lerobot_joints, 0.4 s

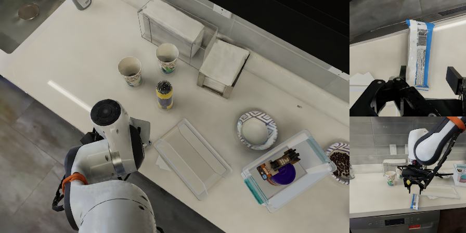R joints 28 11 7 -131 -3 143 66, 435 311 73, 1 0 -100, 48 88 1, 62. Camera 298 95 959, 31 11 -94, 35 -94 1
{"j1.pos": 28.5, "j2.pos": 11.2, "j3.pos": 7.0, "j4.pos": -130.8, "j5.pos": -3.2, "j6.pos": 143.2, "j7.pos": 66.0, "grip.pos": 70}

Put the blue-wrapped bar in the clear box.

{"j1.pos": 28.4, "j2.pos": 11.5, "j3.pos": 7.0, "j4.pos": -130.4, "j5.pos": -3.2, "j6.pos": 142.8, "j7.pos": 66.2, "grip.pos": 70}
